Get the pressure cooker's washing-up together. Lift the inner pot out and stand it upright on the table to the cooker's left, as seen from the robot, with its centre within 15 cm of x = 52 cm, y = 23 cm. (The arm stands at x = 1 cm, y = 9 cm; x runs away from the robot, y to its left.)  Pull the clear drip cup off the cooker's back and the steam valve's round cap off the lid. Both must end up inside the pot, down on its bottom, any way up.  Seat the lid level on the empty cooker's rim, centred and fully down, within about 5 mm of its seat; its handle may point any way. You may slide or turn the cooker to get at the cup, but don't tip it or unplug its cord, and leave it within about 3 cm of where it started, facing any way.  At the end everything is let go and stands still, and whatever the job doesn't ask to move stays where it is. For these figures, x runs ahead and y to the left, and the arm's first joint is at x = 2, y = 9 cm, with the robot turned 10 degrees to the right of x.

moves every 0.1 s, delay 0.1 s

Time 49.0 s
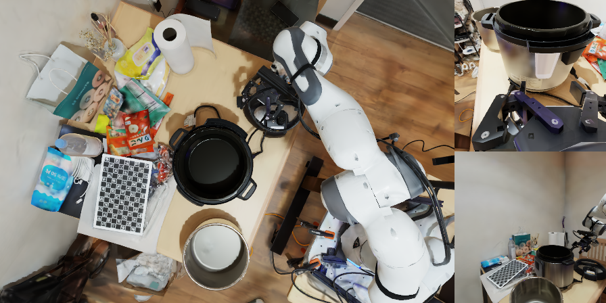C588 R522763288447550432421500561078e584670236

R500502499
hold
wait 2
R492507492501500500491
R484514483501500500491
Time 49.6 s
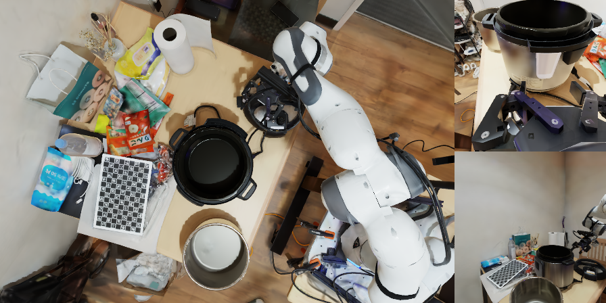C588 R522764288447550431421501561077e583670236

R477520476501500500494
R473524471
R473524473
R476522475
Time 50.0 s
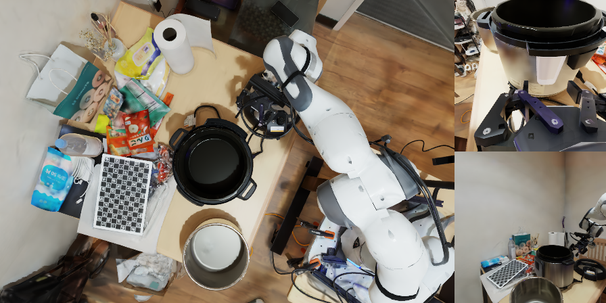C588 R517768281450550430419502559070e581671234

R482516483501503502500
R488511489501503502500
R493506496502504503500
R496503500502504503500
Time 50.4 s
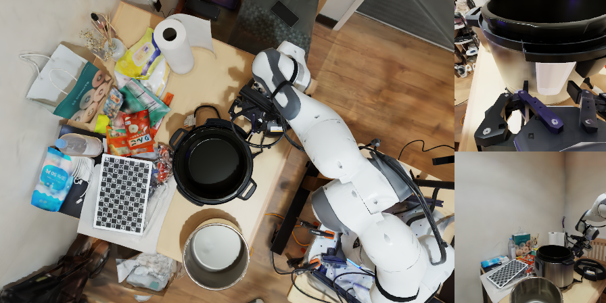C588 R512773275451550429419504558070e577671232

R497502502502504503500
R497501501502503503500
R497501501502503503500
R497501501502503503500
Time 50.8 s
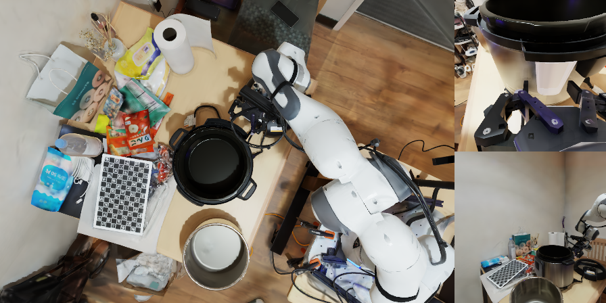C588 R511773275450550429419503559070e577671231

R498501500502502502460
R499499499502501501460
R500498499501501501460
R500496499501501500460
